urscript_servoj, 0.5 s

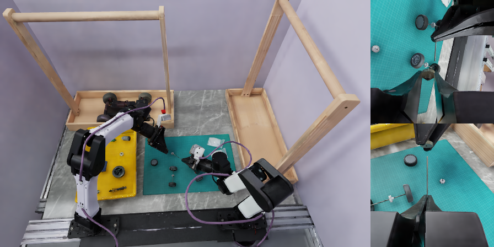R joints 29 87 10 65 -31 -13, 249 -72 85, 48 86 -16, 88 -46 12, 1. L joints -26 120 90 -52 61 18, 292 12 117, -30 -82 -48, -60 -23 77, 19. Camera -156 -49 972, 57 -3 -82, -5 -100 1
servoj([0.5039, 1.5159, 0.1749, 1.1358, -0.5399, -0.2227]) # right
rq_move(252) # right
servoj([-0.4575, 2.0896, 1.5794, -0.8999, 1.0659, 0.3055]) # left
rq_move(199) # left

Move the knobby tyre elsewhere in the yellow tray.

rq_move(255) # right
servoj([-0.4606, 2.0793, 1.5815, -0.8857, 1.1363, 0.3029]) # left
rq_move(218) # left
